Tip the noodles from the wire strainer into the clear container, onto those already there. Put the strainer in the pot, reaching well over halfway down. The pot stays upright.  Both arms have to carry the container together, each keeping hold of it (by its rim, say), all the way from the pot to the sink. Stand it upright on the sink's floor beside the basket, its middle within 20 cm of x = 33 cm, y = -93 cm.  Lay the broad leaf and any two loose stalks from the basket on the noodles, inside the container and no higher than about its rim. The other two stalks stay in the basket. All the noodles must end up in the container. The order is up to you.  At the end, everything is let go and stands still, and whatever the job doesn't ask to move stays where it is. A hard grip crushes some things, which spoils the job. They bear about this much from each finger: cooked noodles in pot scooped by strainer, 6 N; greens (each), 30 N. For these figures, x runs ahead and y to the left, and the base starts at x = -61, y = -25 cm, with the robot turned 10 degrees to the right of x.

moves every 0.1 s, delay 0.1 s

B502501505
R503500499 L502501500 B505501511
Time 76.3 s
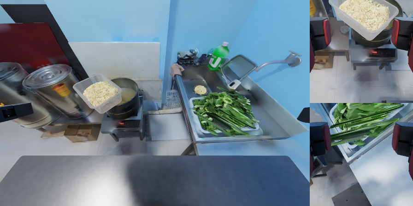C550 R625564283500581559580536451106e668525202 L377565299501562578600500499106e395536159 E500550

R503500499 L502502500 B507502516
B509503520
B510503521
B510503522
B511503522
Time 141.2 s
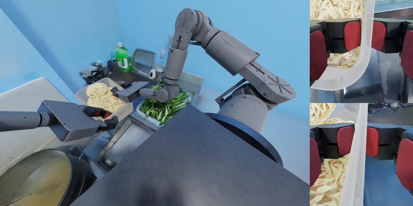C549 R432624397429539558566507575002e531519357 L441623330529580553576514437002e393588232 E458550

hold
hold
hold
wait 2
R503499506 L502499506501500499498
R505499511 L505498512501500498498
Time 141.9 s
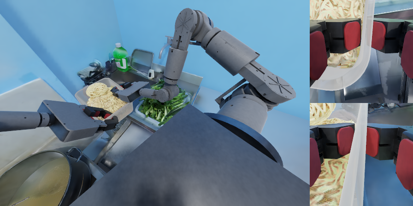C550 R429629398429539558565507575002e529523358 L439628331529580553576514437002e391593234 E458550

R505499513500500499498 L506498514502500498498
R505499513 L505498513502500498498
R505499512501500498498 L505499513502500498498
R505499512 L506499513502500498498e496497499
R506500513 L505498514502501498498e495496499
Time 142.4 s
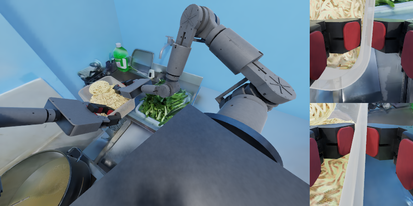C550 R432628404430540559566505575002e533521360 L442628338532577555577513437002e392593235 E458550

R505499513500500499498 L505498513501501497498
R505499513e507494500 L505498513501500497498
R505500512500500499498 L505498513502500498498
R505499513500501499498 L505498514502500498498
R505499513 L505499513502500498498
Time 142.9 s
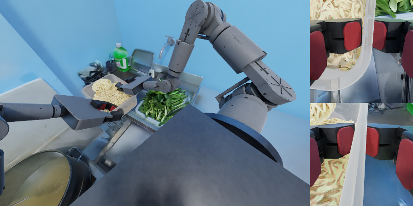C550 R435628412431542559566503575002e538519361 L444627345536574557577511437002e391592235 E458550

R505500513500500499498 L505499513502500498498e496498499
R505499513500500498498 L506498514502500498498e495497499
R506499513 L506498514502500497498
R505499513 L505499513502500497498
R505500512501500499498 L505500512
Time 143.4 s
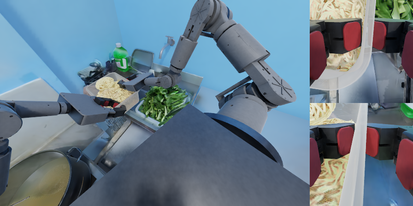C550 R438628418432543559566502575002e542518363 L447627352539570559578509438002e391592235 E458550

R505500513 L505499513502500498498
R505500513 L505499514502500497498
R505500513500500499498 L505499514502500497498
R505500513 L505499513502500498498e497497500
R505500513501500498498 L505500513502500498498e496497500
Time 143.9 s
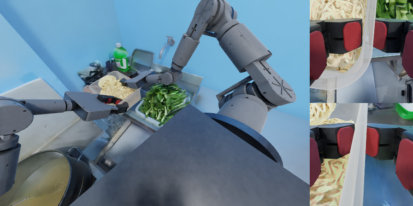C550 R440628425432544559566500575002e546517364 L450628359542567561578508438002e393592236 E458550

R505501514 L505499514502500497498
R504500513 L505499513502500497498
R504500512500500499498 L505500513502500498498
R504501513500500498498 L505501513502500498498
R505502513 L505500514502500497498
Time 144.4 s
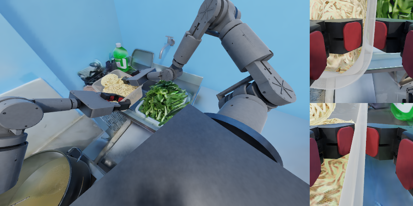C550 R443629432434545560566497575002e549517366 L452628366544563564579506439002e393592237 E458550

R504501511 L504500512e497497500
R504501512501501499498 L503501511502500498498e496497500
R503502513 L504500512502500497498
R503502513500500499498 L505501514502500497498
R503501508 L503500509
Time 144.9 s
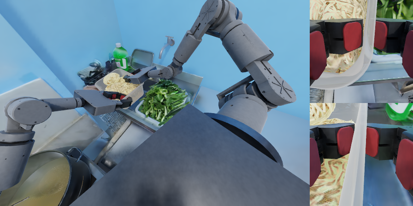C550 R444629438434546560566495575002e551518367 L454629372547559565579505439002e394591237 E458550

R502502508500500499498 L503500508502499498498
R502503512500500499498 L504502512502499497498
R502503511501500499498 L503502512502500498498e499497502
R503503511501500499498 L503502512502500498498e498496501
R502503512500500498498 L503502513502500497498
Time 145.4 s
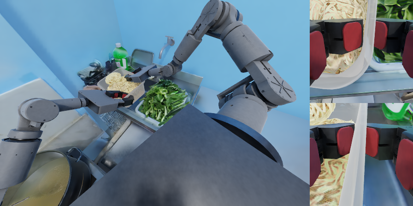C550 R445631443435546561566494575002e552520369 L455631378548556567579504439002e396591238 E458550

R502503509 L503501510502500497498
R502504509 L503502509502500497498
R501504512501500499498 L503504512502500497498
R501503508 L502501508
R501503507 L502501508501499498498
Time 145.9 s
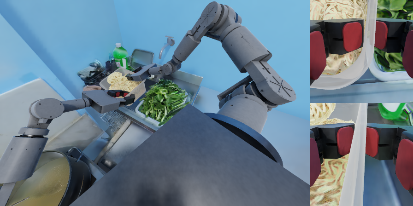C550 R446632448436547561565492575002e553521370 L456633383551552569579503439002e399591239 E458550

R501504510500500499498 L502503510502499497498
R501506511500500498498 L502504511502499497498e502497502
R500506510 L502505511502499497498e503495503
R500506511501499499498 L501504511502499497498
R500506511501499498498 L502504511502500496498
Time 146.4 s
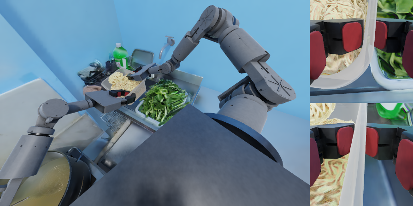C550 R446635453437548561565490576002e553524371 L457636388552547572581502441002e402590240 E458550

R500507510 L502505511501499496498
R499507509 L502505510501499497498
R499507509500500498498 L501505510502499497498
R499508509500499498498 L503505509502499496498
R499508509501499498498 L503505509502499496498
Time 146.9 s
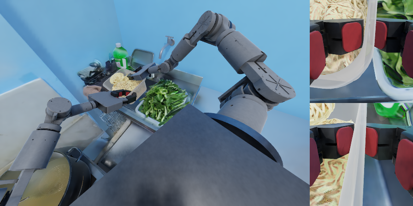C550 R446639458438550560563487576002e553528373 L457640393553542574581499442002e407589243 E458550

R500509508 L502505509501499496498
R499509508501499498498 L502508509501499497498
R499510508 L502508508501499496498
R500510507500499498498 L502508508501499496498
R500510507 L502508508501500496498
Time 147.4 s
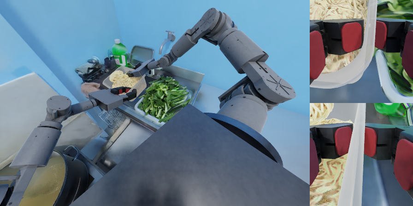C550 R444633460438551559561485578002e555526372 L457633395552537577583497445002e409585242 E458550

R500511507500499499498 L502509508501500497498
R499511506501499499498 L502509508500500497498
R499511506501499498498 L502509507500500497498
R499512505 L502509507500500496498
R499511505500499499498 L501508507500500497498
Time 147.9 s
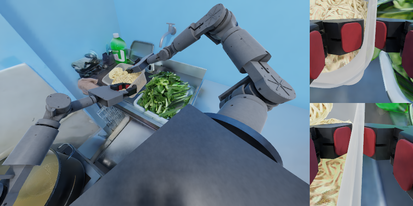C550 R444625458437552558559483579002e560522368 L459624393551534579585496448002e410581236 E458550

R499512504499499499498 L501508506499500497498
R498512503499499498498 L501508506499499497498
R498512503500499498498 L501509505499499497498
R498512502500498499498 L500508504499499497498
R497512502499498499498 L500508504
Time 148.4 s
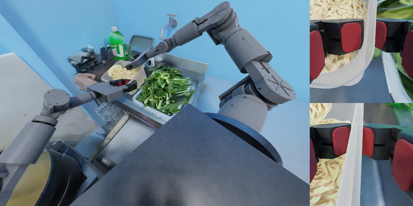C550 R445616462439554557558482579002e564519368 L461615398552532579585493447002e405576241 E458550

R497512501 L500507504499499497498
R497512501499499498498 L499507503499499497498
R496511500499498498498 L498506502499498497498
R495511499498498499498 L499505502498498498498e505508499
R496511499498498499498 L498505502498498498498e506508499
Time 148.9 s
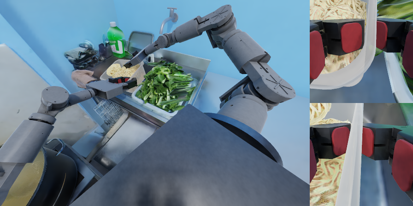C550 R444614465438557554555482582002e566522373 L462612401551532580586489450002e406575243 E458550

R496510499 L497506502498498498498
R495510499499499498498 L498505501499498498498
R495510499498498498498 L498504501499498498498
R495510498498498499498 L498504502498498498498
R496510498498499499498 L498504501498498498498e507504500
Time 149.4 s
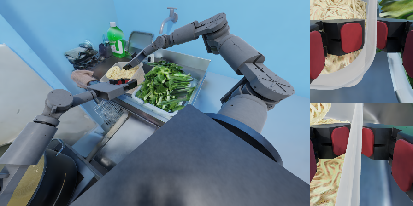C550 R441620464438560551552483584002e565528375 L461615402549533580587486452002e407578243 E458550

R496510499498499499498 L498504501499498498498e506506499
R495510498498498499498 L498504501499498497498
R495510498498498499498 L498504501498498497498
R495510498498499498498 L497504501498498498498
R496510498498499498498 L497504501498498498498
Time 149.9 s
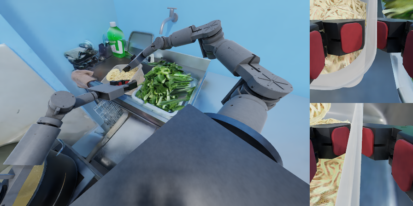C550 R439625464438563547549484586002e563533377 L461618402548534581588482455002e409580243 E458550

R495509498 L498503501
R497506498 L499501501499499498498
R498505499499499500498 L498501501
R496506499498498499498 L498501501499498498498e505505499
R497507498 L499501501e505506499
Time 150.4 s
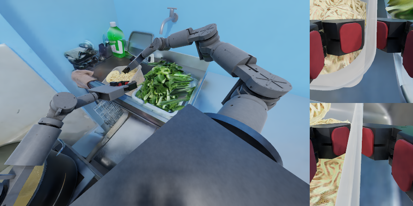C550 R437628463438565544547486587002e561536377 L460619402547534581588481457002e409580243 E458550

R498505498 L497503501
R498505499499499500498 L499501501499499498498
R497505499 L499501501499498498498
R498504499499499499498e492498497 L498500501
R498503499e492497497 L498500501
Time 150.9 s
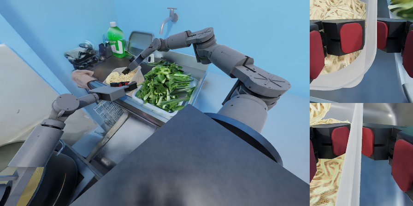C550 R436631463438566543546486588002e559538378 L460621402546535582589479459002e410582242 E458550

R497503498 L499500502499499498498
R498503499 L498500501
R499503499499499500498 L499499501
R498502499 L499499501
R499503499 L499499501499499498498
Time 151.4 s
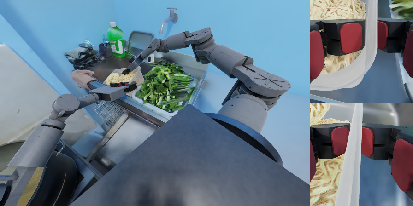C550 R435632463438567541545487589002e557538377 L459622402546535582589478459002e410582242 E458550

R499502499e494498498
R499502499499500499498e494498497 L499499501e504504499
R499501499 L499499502e504505499
R499502499 L498500502500498498498e504505499
R498504499 L498502501
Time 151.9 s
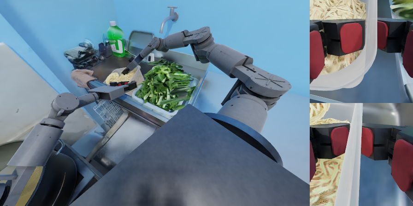C550 R435632463438567541544486589002e555538376 L459621402545535582589478460002e410581242 E458550

R499501499499500500498 L499498500
R498501499 L499499501
R499502498499499500498 L499499501499499498498
R499501499 L499499501498499497498
R499501498e495498498 L499498501498499497498
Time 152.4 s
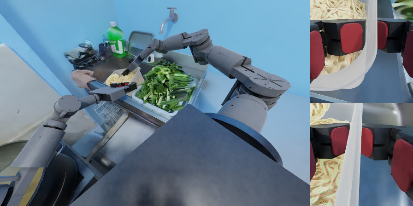C550 R434634462438568540544487589002e555539376 L459622402545535582589478461002e410582242 E458550

Re495497498 L499498501
L500498501e503503499
L500498501e504504499
Le504504499
Le504504499
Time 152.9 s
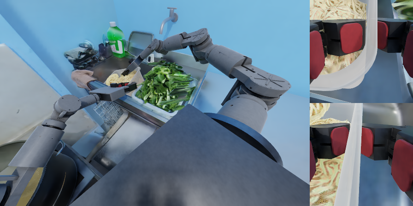C550 R434634462438568540544487589002e554539376 L459623402545536582589478461002e409581242 E458550

L499498500500500500514
L498497500501500502512
L499495500503502504524
L497498500506505511506e506502500
L496498500507505513514e506503500
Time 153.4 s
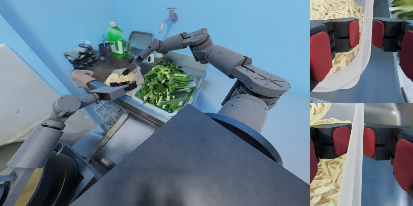C550 R434634463438567540544487589002e554539376 L459619402546534582589479459019e408581242 E458550

L496501498507506516525
L496500497508506516505
L494500498508506516513
L494501496508506516511e498505497
L495499495507506515500e497507496
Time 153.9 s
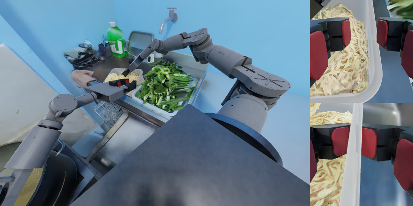C550 R435635462438568540541485590002e554539376 L455616403544533583588502452049e407583241 E458550

R499499501498502501498 L493500492505505513506
R499498501 L495497489504504510510
L496496488503503507505
L494497489502502505510
L495497489502502505500
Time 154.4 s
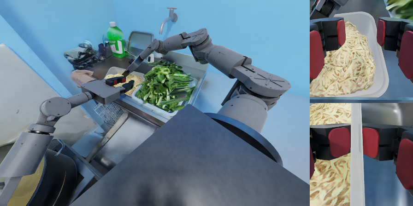C550 R435635462438568540542486590002e553539376 L454613398545533583586511449057e401586238 E458550

R501502502499502500498 L496497489501501505511
R502505503498503500498 L496496488501501504513
R503506503498503501498 L496496488501502504500
R502506502498503501498 L496497489501502504500e495507494
R502506502498503500498 L496497489501501504506e496508494
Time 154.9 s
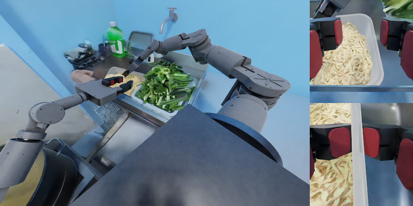C550 R436637464440569541547489588002e553540376 L452608393545533583586509450069e395589234 E458550

R503506503498502500498 L497498487501501504509
R503506503498502500498 L496497487501502504500
R503507502498503500498 L496497488501502504500
R502504501 L498499492501501505500
R502504501499501500498 L498500492501501505510
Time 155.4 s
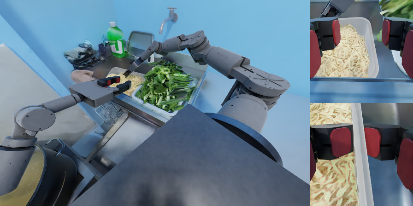C550 R438640466442570542552492585002e551541376 L450605387544533583587508451072e391592231 E458550

R502505502499502500498 L498498488501502504514
R502506502499502500498 L498497487501502504500
R502506502499502500498 L497497487501502504500
R502505501499502500498 L497498490501502504500
R502505501499502500498 L497499490501501504512
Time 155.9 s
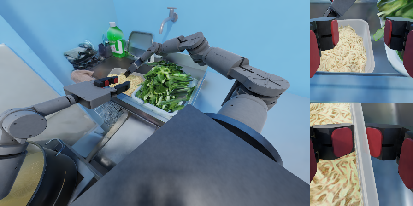C550 R438642467443570543555494583002e551542376 L449602382545533583587506451086e388593228 E458550

R503506502499502500498 L498499488501501504513
R502506502499502500498 L497498487501502504500
R502506501499501500498 L497498487501502504500
R502504500 L498500490501501504500
R502504500499501500498 L497501490501501504510
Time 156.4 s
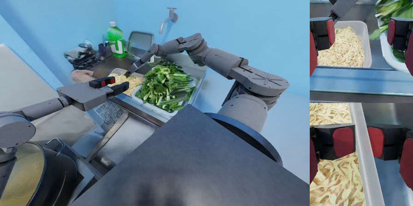C550 R439644468444570543559497581002e550544376 L447599376545533583587504451099e385594225 E458550

R502506501 L497499488501502504507
R502506501499501500498 L497498487501502504500
R502506501499501499498 L497498487501501504500
R501504500 L498501491501501504500
R501505499500500499498 L498501491501501504500
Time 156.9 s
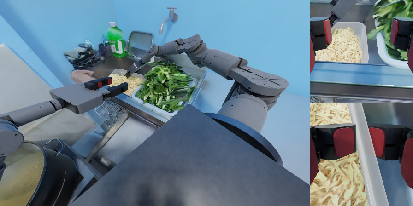C550 R440647469445571543562500579002e549545375 L446596371545533583588502452106e382595222 E458550

R502506500500501500498 L498499488501501504500
R502506500 L498498487500501505500
R502506500499500499498 L497499488500501505500
R501507500499500499498 L497499488500501504500
R501507499500500499498 L497498488500500504500
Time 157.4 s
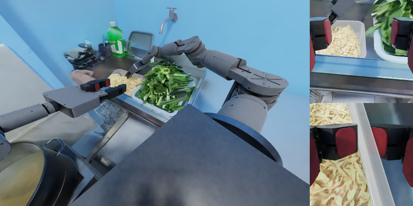C550 R441649470445571544564502576002e548546375 L444593365544535583588500453106e380596220 E458550

R502506499500500499498 L497498488501500504500
R502506499500500499498 L497499488501501504500
R501504499 L498500493501501505500
R501504500 L499501493500501505500
R501505499500500499498 L498500491500501504500
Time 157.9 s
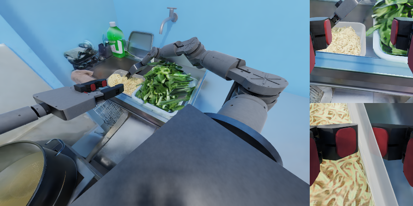C550 R441651470446572544566503575002e548547375 L443591360542536584590499455106e378596218 E458550

R501504499 L498500491501501504500
R501504499 L498501492501501504500
R501504499 L499501493500501504500
R501504499500499499498 L499501494500501505500
R501503499 L499502495501502505500
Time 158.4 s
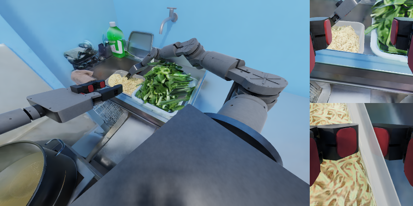C550 R442653470447572545568504574002e547548375 L442589356541536584590497457106e377595217 E458550

R501503499 L499502495501502505500
R501503499501499499498 L499502495501501504500
R501504499 L499502495501501504500
R501504499500499499498 L499503495501502505500
R501502499 L499503496501502505500
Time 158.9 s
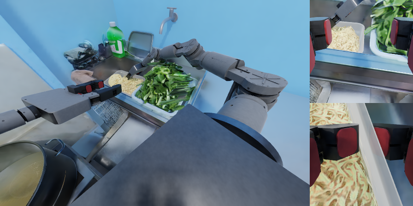C550 R442654470447572545568505573002e547549375 L441588354541536584590497457106e376595216 E458550

R501502498 L500503496501502505500
R500502499 L500502496501502505500
R500502499501499499498 L500503497501501504500
R501503499 L500503497501501504500
R501502499500500499498 L500503497501502505500
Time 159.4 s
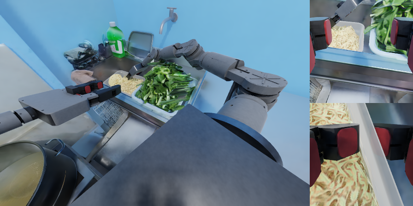C550 R442654470447572545568505573002e547549375 L441587352540536584591496458106e375595216 E458550

L500503497501502505500
R500501500 L500503497501502505500
R500502500 L499503497501502505500
L499503498501502505500
L500503498501501504500
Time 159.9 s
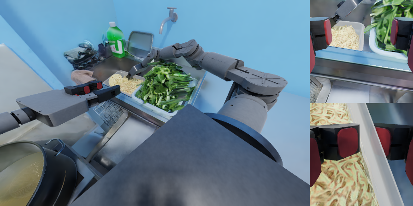C550 R442655470448572545569505572002e546550375 L441587351540537584591496458106e375594215 E458550

R500501500 L500504497501501504500
L500504497501502505500
R501501500 L500503497501502505500
L500503498501502505500
L500504499501502505500
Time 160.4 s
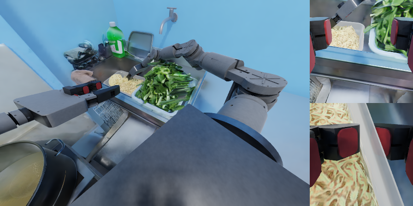C550 R442655470448572545569505573002e546550375 L441586350540537584591496458106e374594215 E458550

L500504499501502505500
L500504499501502505500
L500505499501502505500
L501503500
hold
hold
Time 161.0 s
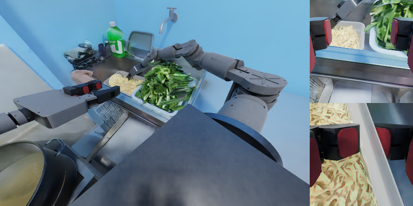C550 R443655470448572545569505573002e546550375 L441586350540537584590499457106e374594215 E458550

hold
hold
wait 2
R499499500500501500540 L499497495
R500500500499501500540 L498494489499500500500
R502494498499500500540 L498495490
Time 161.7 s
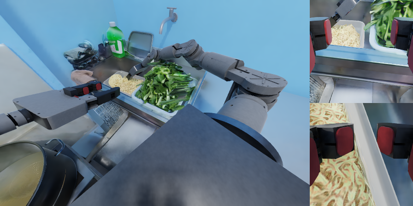C550 R442652473448571546569504572048e547548375 L440586348540538583590500457106e374594215 E458550

R505491494500500500517 L498496492
R507490495500500500511 L499497493499500500500
R505489498 L500497494
R505489497500501500514 L499496494
R506488496 L499496494499500501500
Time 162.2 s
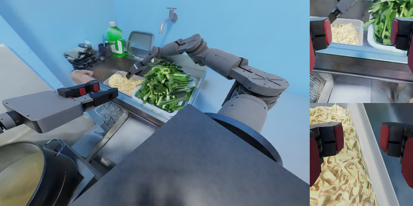C550 R443649468447572545568505573067e550544375 L440585345540539583590500457106e372592214 E458550

R507487497 L499496493
R506489498500501500508 L499496494
R505489497500500500510 L499497494
R506489496 L499497494
R507488497 L499497493499500500500e502498503
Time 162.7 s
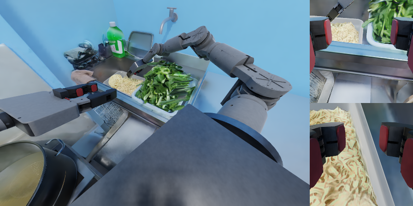C550 R446643466447572545568505573052e554536375 L439583341540540582590500457106e371590214 E458550

R506489497499501500509 L499497494e503498504
R505490496500500499508 L499497495
R505489495500499499500 L499497494499500501500
R506488495500498499506 L499497493
R506489495500498499511 L499496494
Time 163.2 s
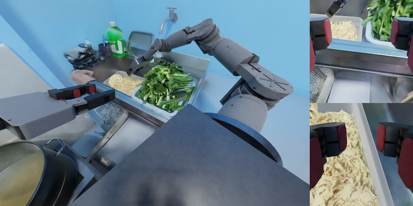C550 R448636463447572544567504574070e557530374 L439581338539542582590500457106e371590214 E458550

R505489494500497498500 L500498497
R505489493500496497509
R504489493500496497519
R504489493500496497500 Le505502504
R503493496500497498505 Le505502504
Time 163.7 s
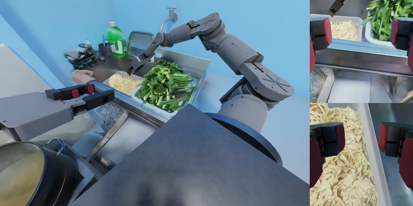C550 R450631459447575540561501579059e560526373 L438580337539542582590501457106e370589214 E458550

R503493496500497498517
R504490494501496498500
R505490492500495497500
R505489494500496497511
R503493495500497498500
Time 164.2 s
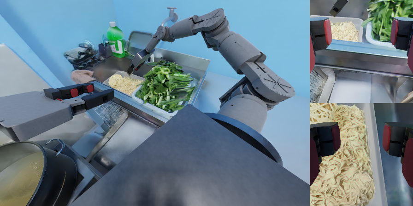C550 R452626456447577536555498584077e562523372 L438580337539542582590501457106e371589215 E458550

R503492495500497498506
R504490494500496497514
R505489493501495497500
R504490492500495497500 Le505502504
R503493495500497498513 Le506502504
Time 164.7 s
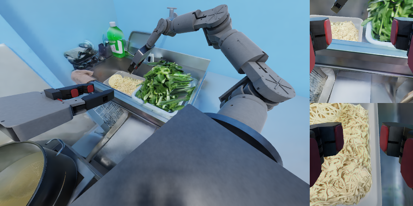C550 R453621451447579532546496588084e562521371 L438580337539542582590501457106e371589215 E458550

R503493494500497498504
R504491493500496497509
R504490493500496497500
R504489493500496497500
R503493495500497498500
